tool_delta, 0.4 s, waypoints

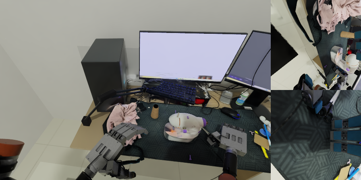R 471 726 370, 9 99 6, -91 11 -41, 39, tips -99 -61 139, -104 -118 139, -74 -128 132, -48 -145 129. L -22 589 216, 42 91 0, 10 -5 99, 145, tips -105 36 147, -158 206 126, -127 222 126, -95 235 127. Base. Camera 743, -1 66 75, 100 1 0

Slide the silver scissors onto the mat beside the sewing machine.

R497500500500500496499t500500500i500499500m500500500r501501500 L500500500500500500499t500500500m500500500r500500500 B500500500
